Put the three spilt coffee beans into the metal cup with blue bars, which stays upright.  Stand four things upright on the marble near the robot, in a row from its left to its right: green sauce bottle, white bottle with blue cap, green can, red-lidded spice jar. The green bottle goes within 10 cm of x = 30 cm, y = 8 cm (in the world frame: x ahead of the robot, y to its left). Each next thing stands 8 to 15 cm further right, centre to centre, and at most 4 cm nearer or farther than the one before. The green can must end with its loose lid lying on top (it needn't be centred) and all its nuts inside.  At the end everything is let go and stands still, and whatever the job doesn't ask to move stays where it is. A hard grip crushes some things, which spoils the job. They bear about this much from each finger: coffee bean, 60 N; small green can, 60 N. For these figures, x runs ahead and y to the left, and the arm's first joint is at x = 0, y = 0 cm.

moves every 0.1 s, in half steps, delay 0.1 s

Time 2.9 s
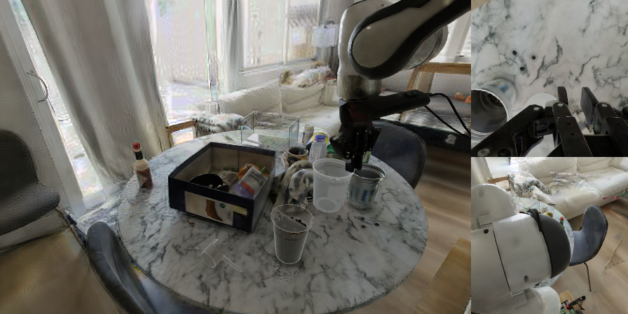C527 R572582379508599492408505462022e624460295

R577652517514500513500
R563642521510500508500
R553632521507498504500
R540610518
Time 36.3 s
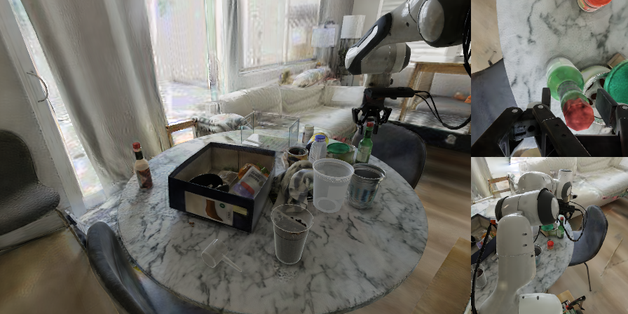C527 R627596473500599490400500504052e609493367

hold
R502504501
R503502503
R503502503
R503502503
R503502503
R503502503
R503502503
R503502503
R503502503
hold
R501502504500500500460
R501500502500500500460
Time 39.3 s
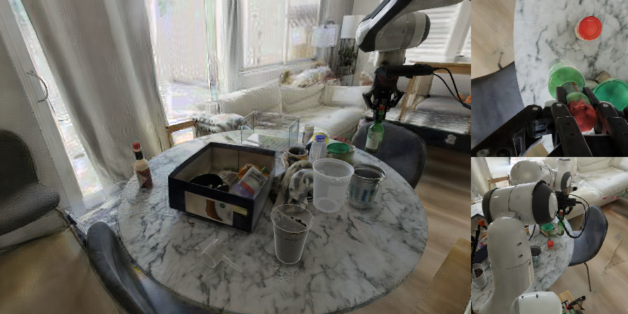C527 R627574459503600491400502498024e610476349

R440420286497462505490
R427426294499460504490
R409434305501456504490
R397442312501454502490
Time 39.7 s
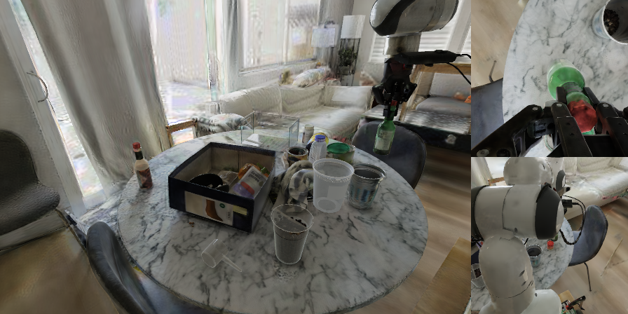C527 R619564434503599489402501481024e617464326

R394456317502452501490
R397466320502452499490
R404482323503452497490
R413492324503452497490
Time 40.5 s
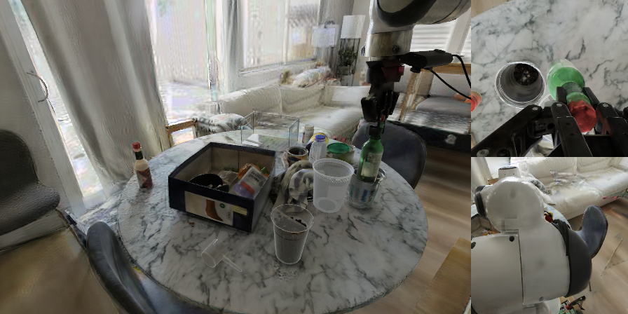C527 R585562388505599489421497439024e633462292

R421532347508458498490
R416538353508462500490
R413546359509466502490
R413552366509472502490
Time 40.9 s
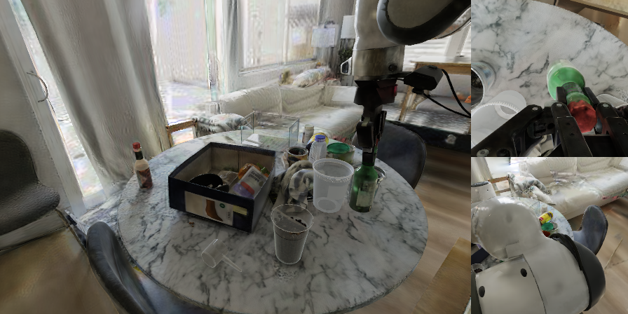C527 R571568366509599490437498422024e639464285

R420560376509478502490
R427566387509482502490
R444570413509490502490
R458572436506494500490
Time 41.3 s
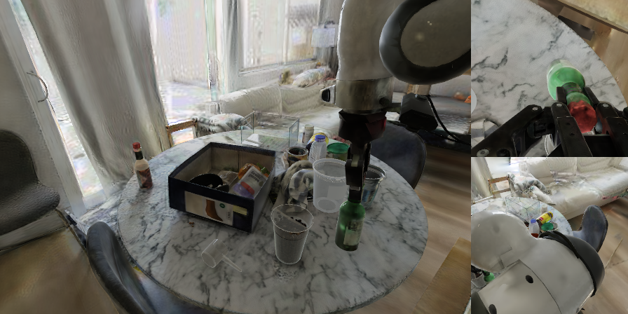C527 R557577346509599492449498414024e640464286

R476572465
R487570483
R494560493
R497550497504504501490
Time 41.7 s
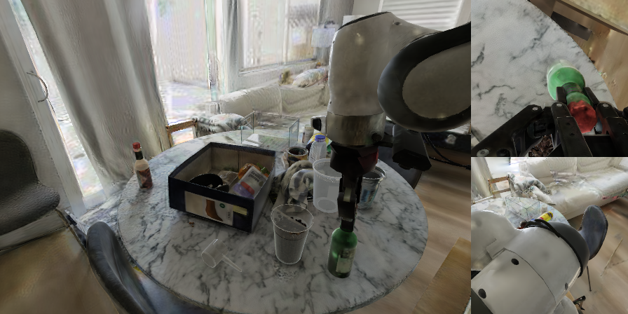C527 R553588340509599493452498413024e635463290

R497536497504504501490
R499524496506504500490
R499516496506504500490
R499512498506502500490
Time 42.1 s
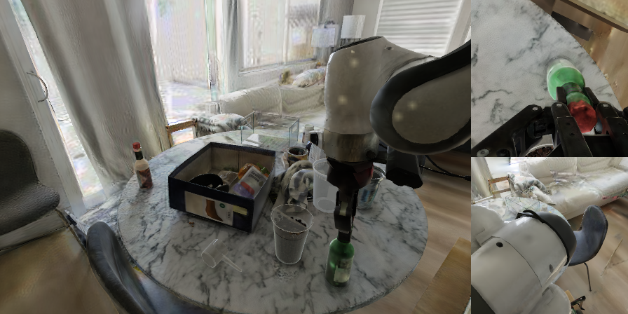C527 R553595340510599493451498413024e630461293

R499510498506502500490
R501508498
R501506498
R503506497
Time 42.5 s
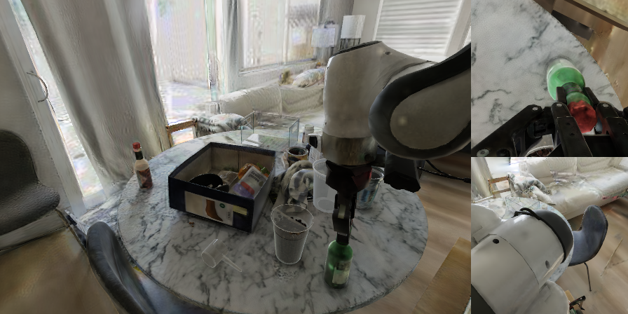C527 R552596340509599493451498413024e629461294

R503506497
R505506497
R505506497
R505506497
R508506498
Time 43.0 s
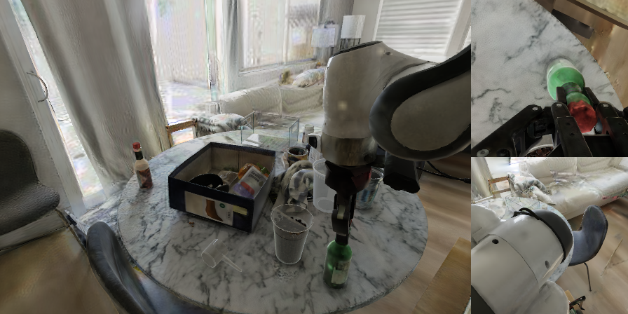C527 R552596340509599494451499413024e629461294

R508506498
R510506499
R510506499
R510506499
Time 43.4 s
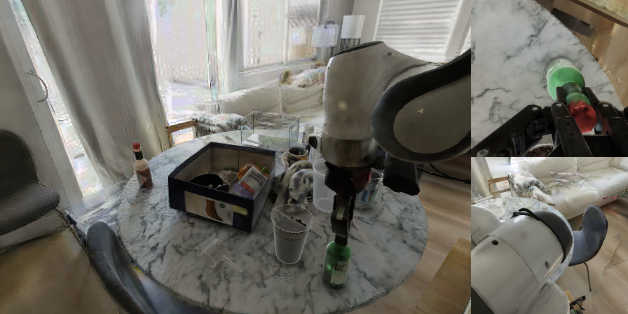C527 R551596340509599494450500413024e629461293

R511506501
R511506501
R511506501
R504502501499500498540
R498498501499500498540
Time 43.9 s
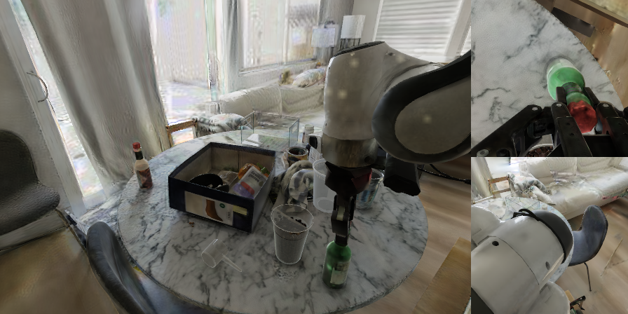C527 R551596340509599495450500413024e629461293

R498484501499500498540
R497468503502500499531
R497438503502500499521
R499410502500500500512
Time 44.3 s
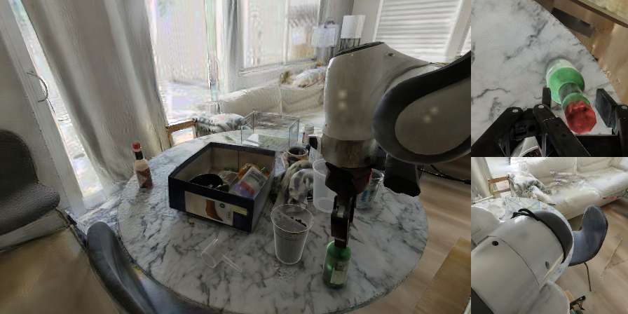C527 R551595340509599495450500413056e630461293

R507396519
R512392536499502498500
R525398578499508498500
R537404616499512496500
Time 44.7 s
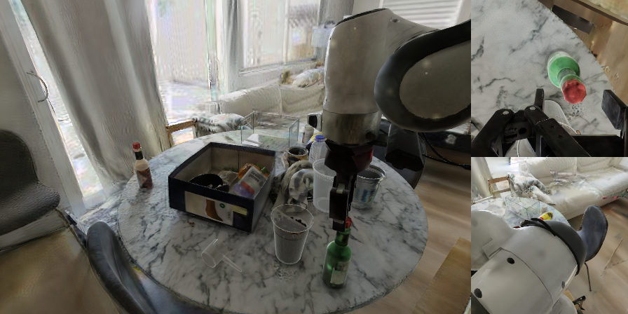C527 R550583343507600496448500414064e635463289

R545416647497516497500
R547428663495520495500
R547446672494524493500
R544460677494526491500
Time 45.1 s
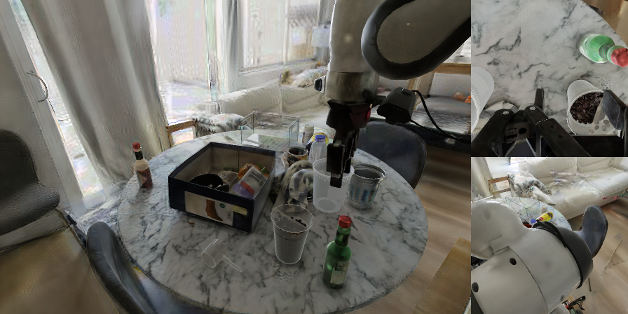C527 R555573362505600497440500420064e634462289

R543478681492530492500
R542488683492532492500
R542494685492534492500
R543496687492534492500
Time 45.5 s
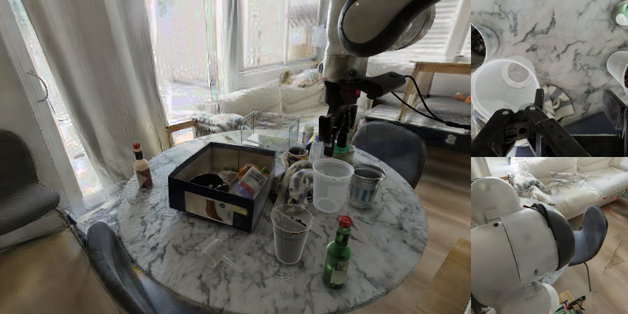C527 R561570391504600495425500434064e623460302

R543494687492534492500
R541490686492536494500
R538494684490538494500
R536498683491538496500
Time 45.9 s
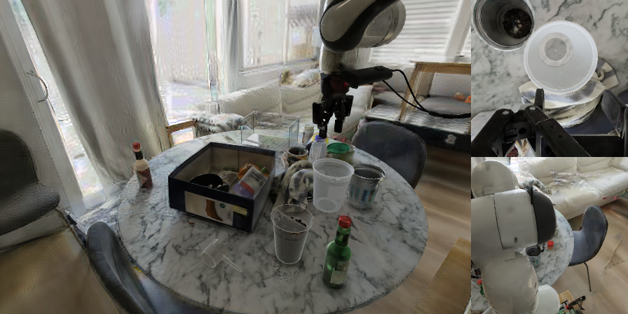C527 R567570414504600495415501447064e614462316

R535510681491536496500
R535520681491534496500
R534530677491532496500
R533538673491528496500
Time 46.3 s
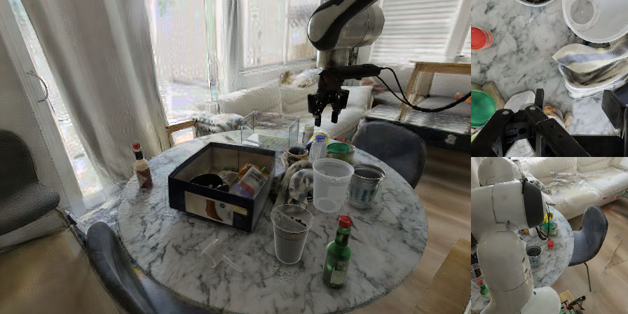C527 R572572440502600494407500463064e604468334

R528540654491522496500
R523542637491518496500
R518540607491512498500
R514536585491506498500
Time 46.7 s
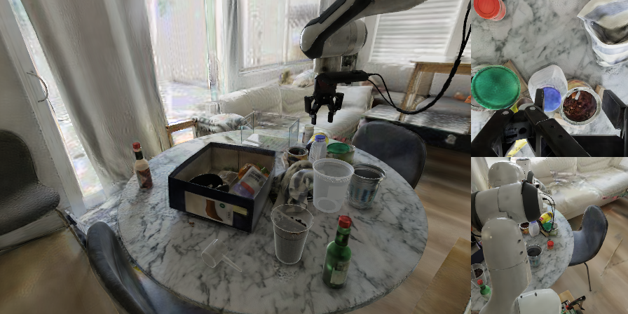C527 R576580462502600493403500474064e598480352

R510526555493504498500
R507518535494500500500
R502504516494500500500
R503492505494500500500
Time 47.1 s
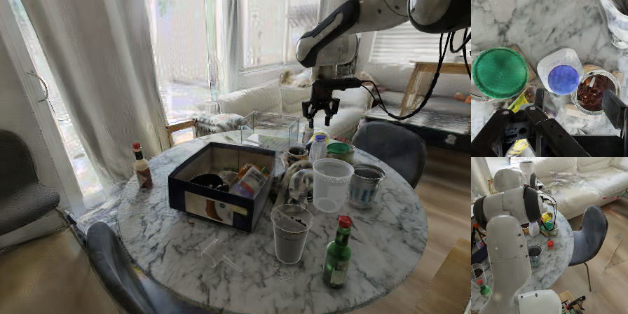C527 R578587471503600493403501476064e596489360

R504486499492500502500
R505484497492500502500
R507484496492500502500
R507486496494500500500
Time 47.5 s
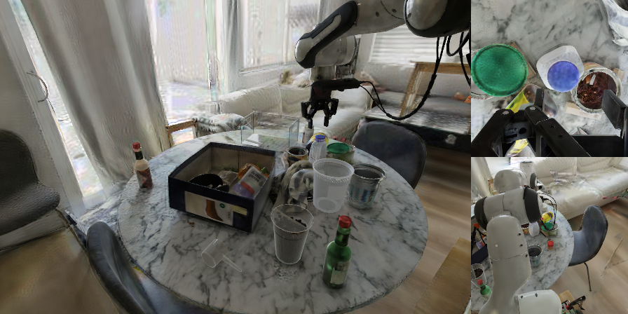C527 R577587471503600492403501477064e596490361

R505490497
R503496497
hold
hold
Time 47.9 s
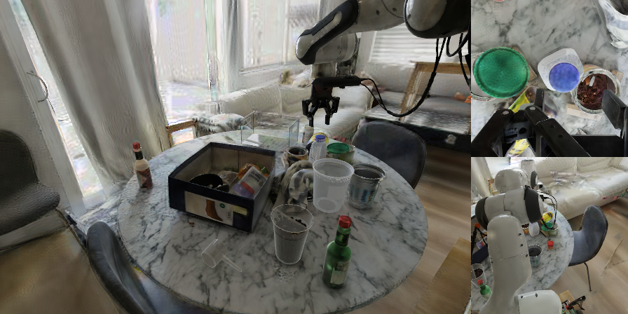C527 R578585471503599490403501477064e597490362

hold
hold
hold
hold
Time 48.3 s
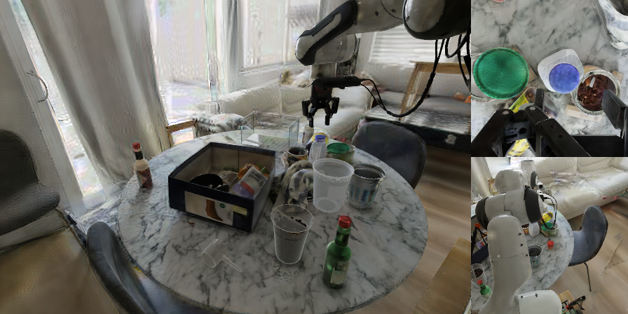C527 R578586471503599490403501477064e596491362

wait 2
R501508496
R504518493
R507540488
R510560483
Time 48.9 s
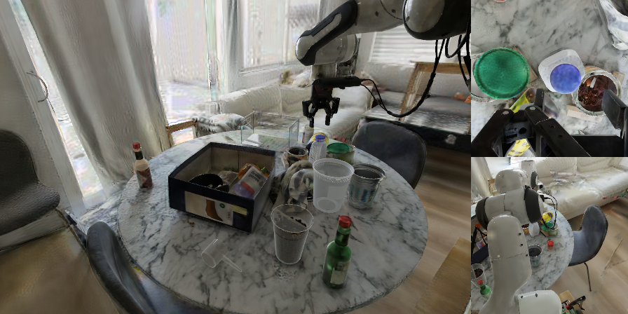C527 R578586471503599489403501476064e596491362

R507570488502498501500
R505570495
R499556498
R498542501
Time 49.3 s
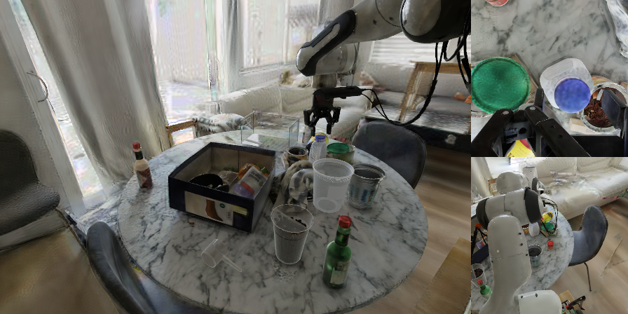C527 R580595469504599488403500476064e596492363

R494524502
R494514502
R494506502
R494506502
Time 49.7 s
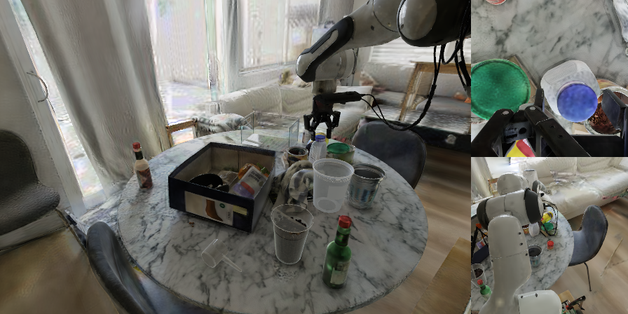C527 R580598468504599488403501476064e596493364

R494506502
R494506502
R494504500
R495502495
R497496495
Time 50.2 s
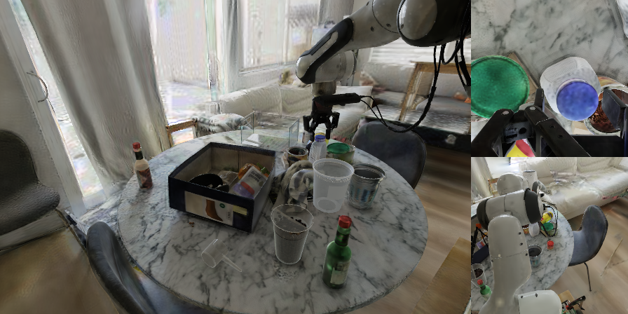C527 R580600469503599490403501476064e596493364

R499494496
R501492496
R501494498
hold
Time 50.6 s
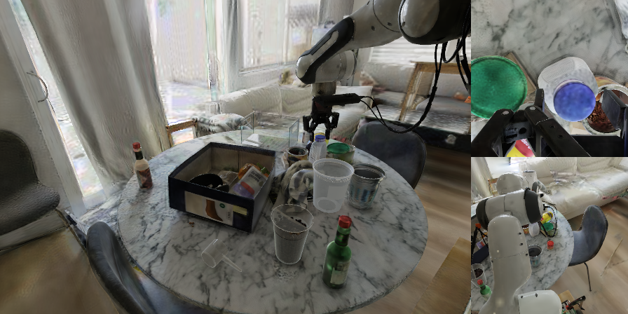C527 R579599469503599490403500475064e596493363

hold
hold
hold
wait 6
R501500502499500498460
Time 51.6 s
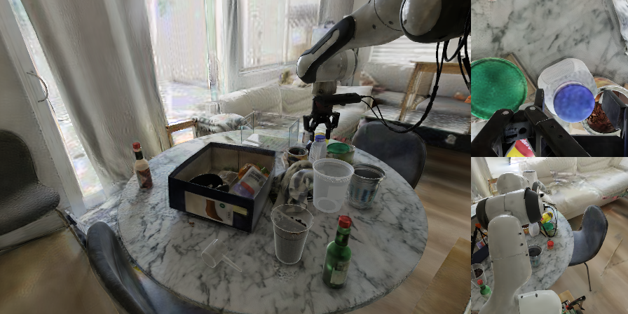C527 R579599468502599490403500476064e596492363

R501500502499500498460
R501500502499500498460
R501500502499500498460
R501500502499500498460
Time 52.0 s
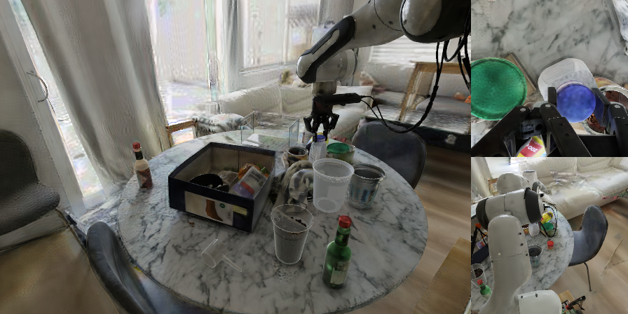C527 R579599468502599490403500476040e596492363

R501500502500500500460
R501500502500502500460
R502486501500502500460
R502472499
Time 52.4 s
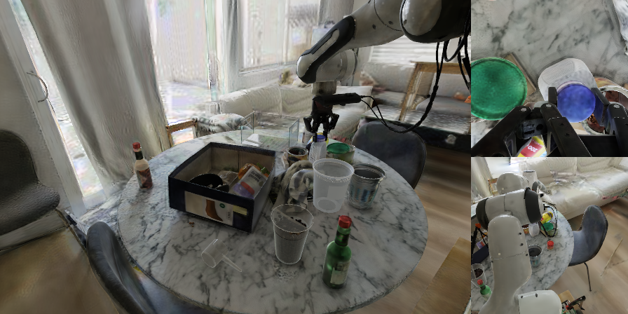C527 R579599468503599490403500475040e596492363

R500436484
R499404465
R499372426498498501490
R496352391496496501490
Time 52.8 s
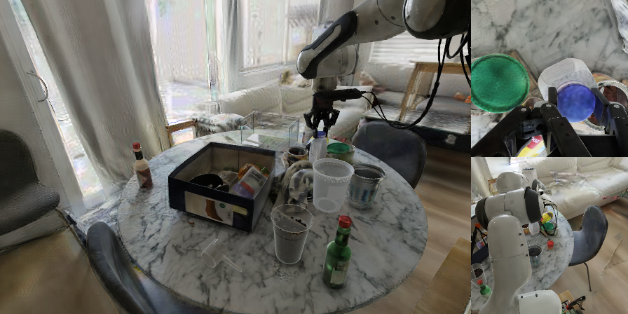C527 R579591468503600491403501475040e597488359

R495354355496492501490
R495360332496490501490
R497376317496486501490
R500388310496484501490
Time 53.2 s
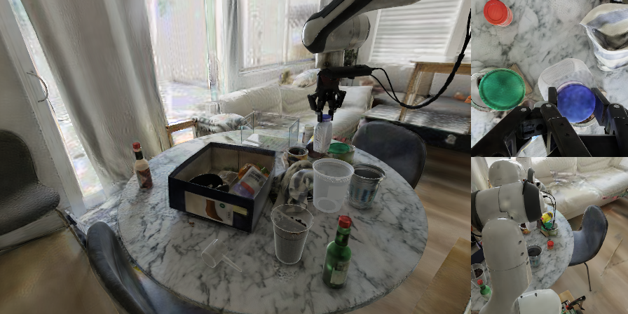C527 R578573456504600492404502471040e601476347

R503402305497482503490
R502414301497482503490
R503434299497480503490
R504452296497480503490
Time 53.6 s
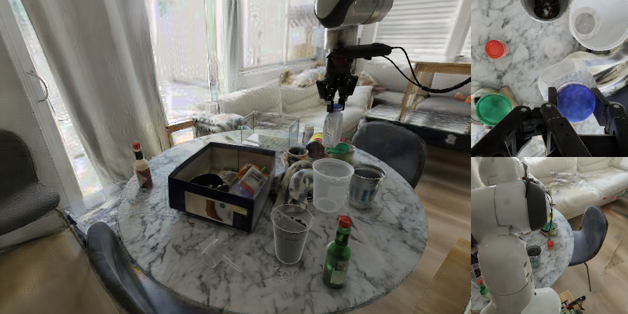C527 R577558433506599491407502462040e609465327

R504480294499480502490
R505500292499478502490
R506520294499478504490
R504528296501478504490
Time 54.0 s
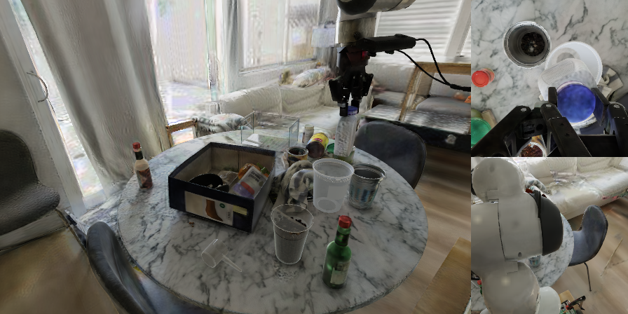C527 R576555406507599490412502452040e620460307

R504550309502480506490
R501566322504480507490
R497590339506482507490
R492608351506484507490
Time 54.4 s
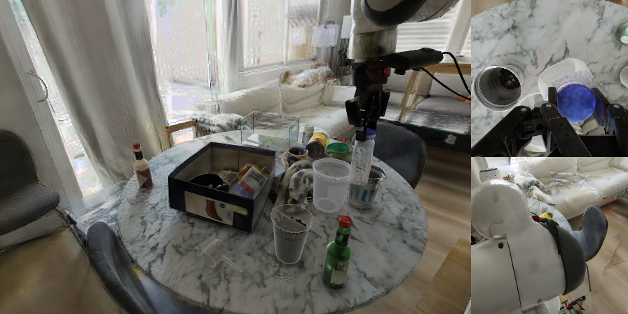C527 R576562380510599489418502443040e631462290

R489616373504488509490
R486620390504490509490
R487608419503494510490
R485596442501498510490
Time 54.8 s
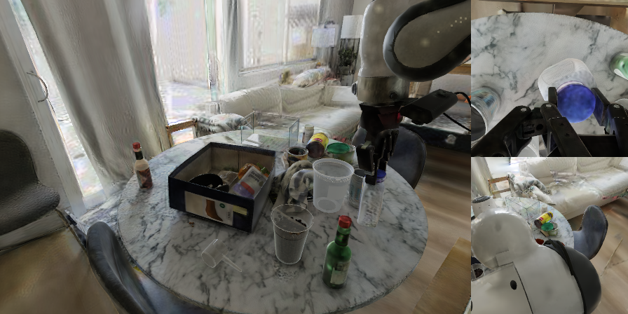C527 R576582361511599492423504436040e637464282

R484580463499500511490
R484572477498502509490
R484560486498504507490
R483554490498504507490
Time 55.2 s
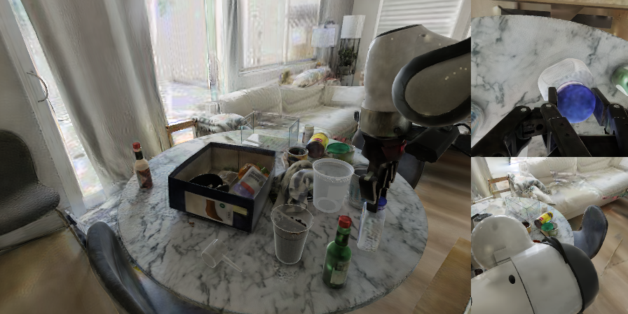C527 R576592358510599493424503435040e636464284

R481540492498504507490
R483530492498504507490
R483522492497504505490
R485516491498504507490
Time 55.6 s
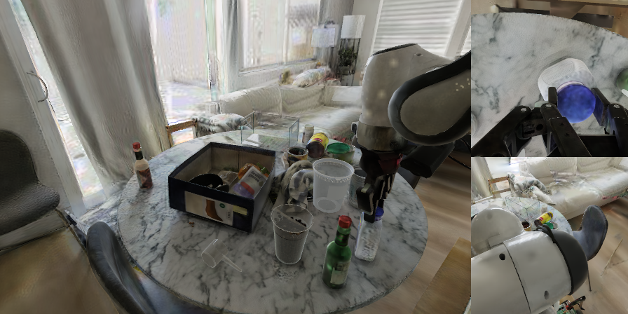C527 R576598357510599493424503435040e632462288

R485510491498504507490
R485508491498504507490
R485508491498504507490
R487508491498504507490
R487508489497504505490
R487508489497504505490
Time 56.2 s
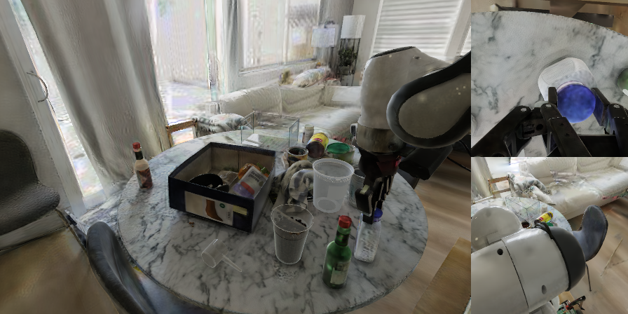C527 R576599358509599493424503435040e631462289

R489508490497502505490
R493506489
R498506492
R500506494
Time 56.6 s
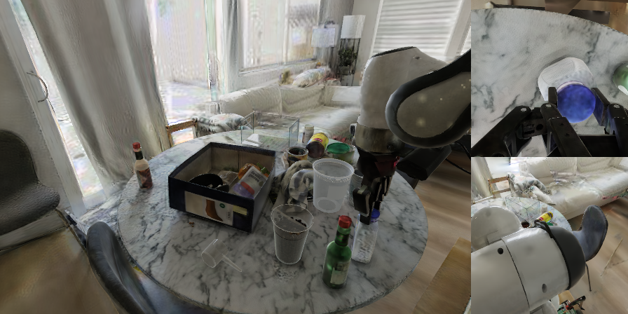C527 R574599357507600493423501436040e631462290

R502506493
R502506493
R502506493
R503502497498500501526
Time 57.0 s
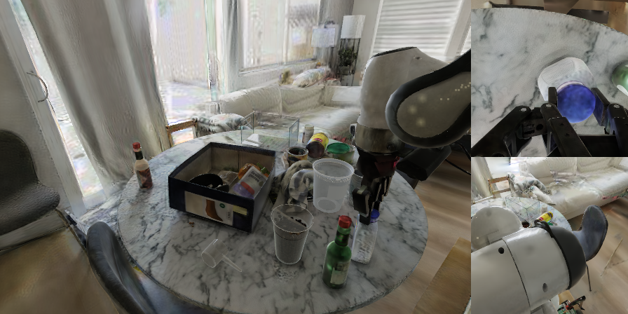C527 R574599357507600493423501436040e631462290

R502500499498500501526
R502486499498500499526
R501470502500498500519
R507448517500498500510
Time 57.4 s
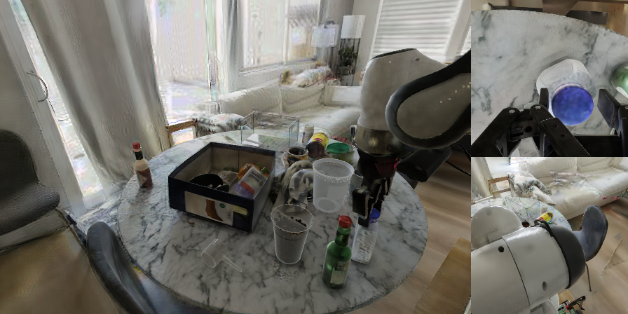C527 R574600356507599492423500436061e631462290

R512426530
R531412564500502500500
R552406594499504498500
R575416627501510498500
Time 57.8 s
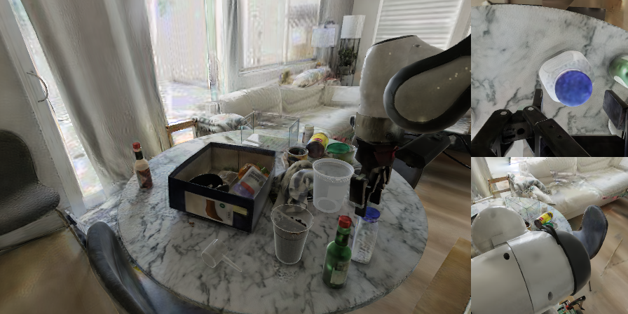C527 R573594361505600492422499438067e633462289

R589430648501516498500
R595454657501524496500
R596474661500528494500
R595492665500532492500
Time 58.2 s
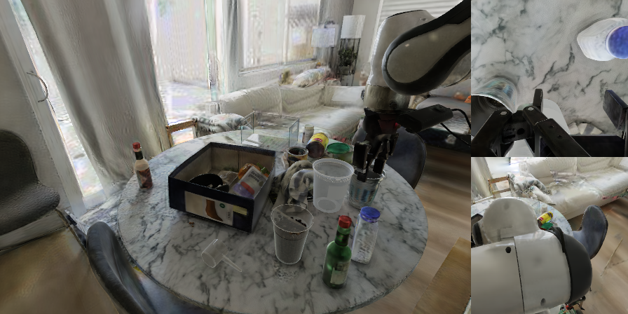C527 R582585380500600495415497447067e631462291

R592504670500536494500
R591510675502538493500
R587512676503540495500
R583520675503542497500
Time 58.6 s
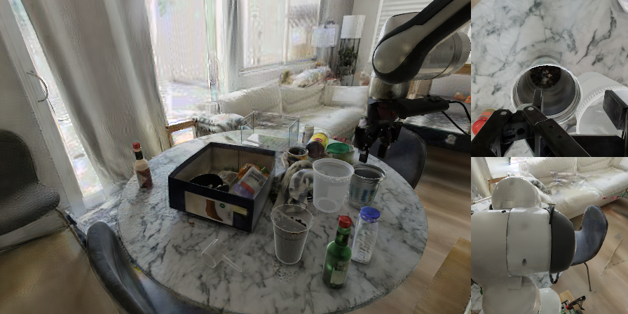C527 R596586406500600497405498467067e623461308

R581526673503542497500
R579538665503538495500
R575546658503532495500
R565552638501526496500
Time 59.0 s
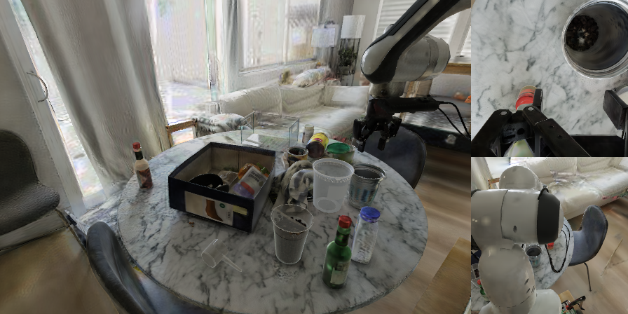C527 R605590425499600499401499485067e616463324

R557554622501520496500
R546550596499510498500
R539546577
R529534554
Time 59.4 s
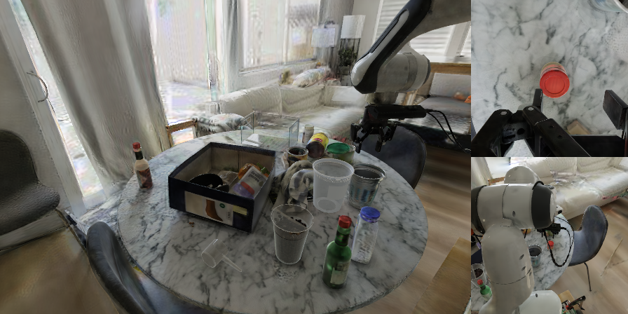C527 R612600440500600500400500497067e610470340

R520522538
R513506526
R507494519
R506486515
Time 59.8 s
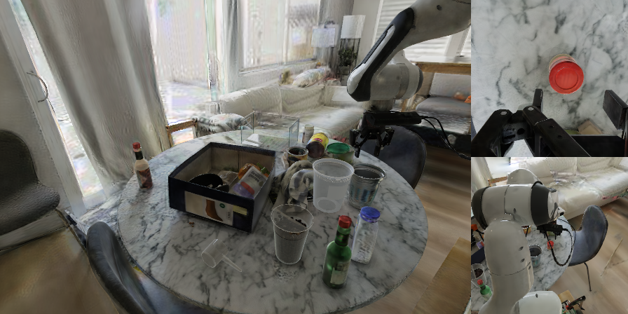C527 R614606445501600499400501498067e608474347

R505482513
R507482511
R506484509
R508486506
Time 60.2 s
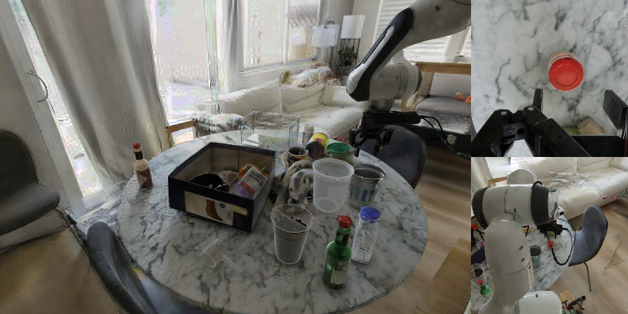C527 R614605446501600500400501497067e608474347

R504490501
R501492496
R496494493
R496496491
